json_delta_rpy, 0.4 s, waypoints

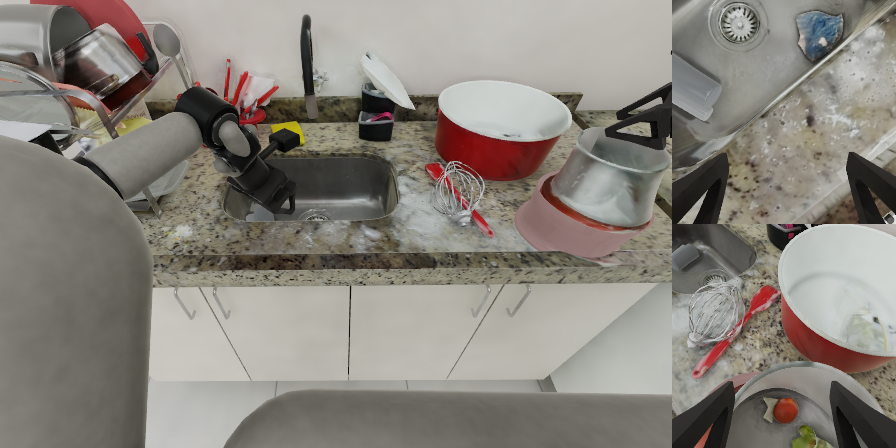R 594 -408 238, 59 59 -55, 75 -66 9, 60. L 556 196 90, 31 -25 -92, -61 -79 1, 74. Base. Camera 65 59 532, 70 3 -72, 2 -100 -2

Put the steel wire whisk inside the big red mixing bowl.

{"right": {"position": {"x": -1.0, "y": 51.5, "z": -8.2}, "rotation": {"roll": -0.7, "pitch": 6.1, "yaw": -5.1}, "grip": 0.71}, "left": {"position": {"x": 0.1, "y": 0.1, "z": 0.3}, "grip": 0.83}, "base": {"forward": -0.1, "left": -0.1, "turn_left": 0.0}}
